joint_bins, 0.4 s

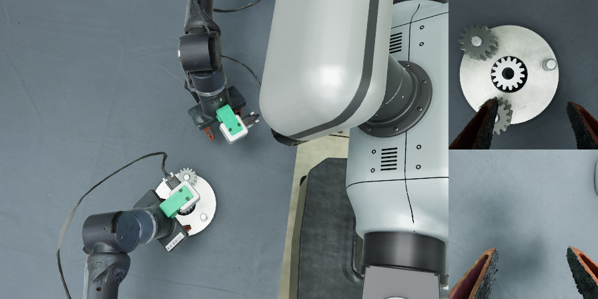R joints 16 144 -48 -17 -78 -34, 252 -98 75, -20 24 -95, 77 64 0, 54. L joints -21 144 -64 1 71 55, 312 107 86, -29 -31 -91, -75 66 1, 55. Camera 197 242 991, 5 -30 -95, -99 -15 0

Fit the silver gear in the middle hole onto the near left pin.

128 128 128 128 128 128 154 131 139 120 131 128 125 154
